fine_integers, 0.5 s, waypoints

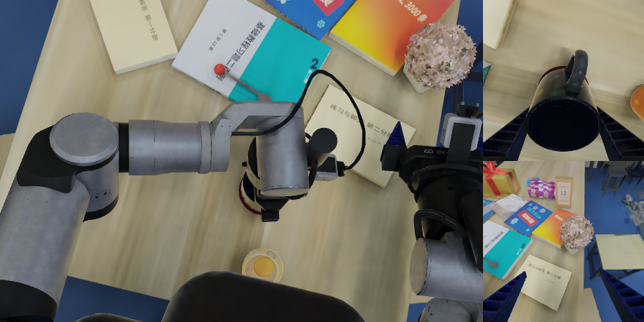R 446 -227 252, 82 10 -56, 14 -99 3, 103. L 342 5 55, 0 0 -100, -96 -28 0, 82. Camera 134 -1 1124, 22 5 -97, 23 -97 0
44609,-22708,25224,-27270,-2168,-14594,10340,34192,468,5537,-25129,18832,-14,8203

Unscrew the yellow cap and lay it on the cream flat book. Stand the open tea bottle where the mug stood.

44601,-22756,25211,-27288,-2181,-14595,5963,33847,952,10744,-25307,18982,-308,10298
